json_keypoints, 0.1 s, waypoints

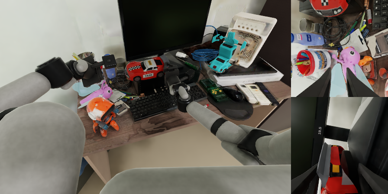R 699 -54 150, 98 20 8, 11 -16 -98, 56. L 549 246 220, 64 -20 -75, -77 -30 -57, 22. Base. Camera 63 61 586, 70 0 -71, -2 -100 -1
{"right": {"points": [581.4, -77.5, 140.2, 694.5, -48.1, 187.0, 702.9, -60.0, 112.2]}, "left": {"points": [472.7, 270.7, 309.1, 533.0, 240.0, 207.8, 564.8, 252.5, 231.6]}, "base": [0.0, 0.0, 0.000]}

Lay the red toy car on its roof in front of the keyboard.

{"right": {"points": [575.6, -78.8, 142.8, 689.6, -50.3, 183.5, 696.4, -60.8, 119.1]}, "left": {"points": [472.9, 270.6, 309.2, 533.0, 240.2, 207.8, 564.6, 252.6, 231.2]}, "base": [-0.3, -0.1, 0.001]}
